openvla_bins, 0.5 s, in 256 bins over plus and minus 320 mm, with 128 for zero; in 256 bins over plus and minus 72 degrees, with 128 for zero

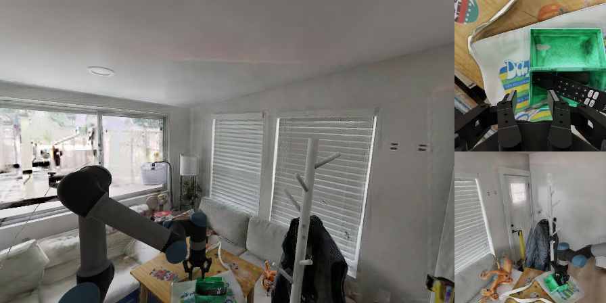R -144 591 881, -5 99 11, 100 5 8, 42. Camera 814, 5 -99 -11

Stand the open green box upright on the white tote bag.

127 115 126 128 128 128 127
